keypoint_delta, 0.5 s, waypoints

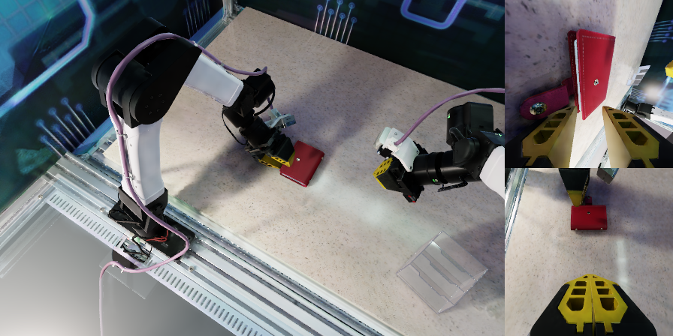R 266 601 315, -52 79 31, 52 1 85, 0. L 74 677 388, 64 65 -42, 57 -76 -31, 37. Camera 705, 0 87 49, 100 0 0

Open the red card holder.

R500500500 L506486498502504507507497505
